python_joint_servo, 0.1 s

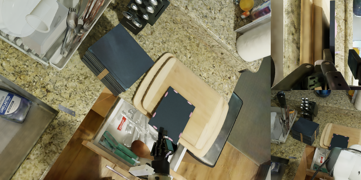R joints -47 14 4 -159 146 108 -83, 451 -244 64, 97 -17 -20, 18 -11 98, 27. Camera 425 240 1000, 19 -35 -92, 3 -93 36
arm.servo_j([-0.819, 0.245, 0.066, -2.772, 2.543, 1.885, -1.448])
arm.gripper.move(0.027)

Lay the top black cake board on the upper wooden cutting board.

arm.servo_j([-0.824, 0.324, 0.060, -2.732, 2.539, 1.845, -1.474])
arm.gripper.move(0.045)
